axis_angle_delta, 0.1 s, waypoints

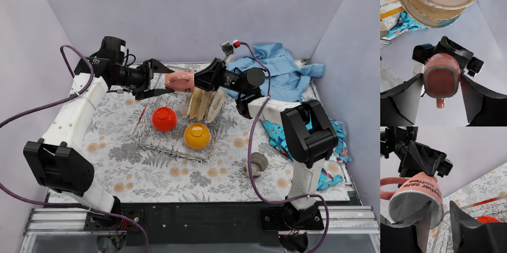R 388 32 296, 20 94 29, 82 0 -57, 26. L 360 99 310, 32 -72 -61, 88 -1 47, 56. Camera -128 22 849, 52 2 -86, 0 -100 -2

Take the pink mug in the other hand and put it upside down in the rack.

right position: -0.2 -3.2 -0.1; rotation: -0.90 0.44 -0.01 1.1; gripper: 2.6
left position: 0.1 -0.1 0.4; rotation: -0.47 -0.86 -0.22 0.8; gripper: 3.6
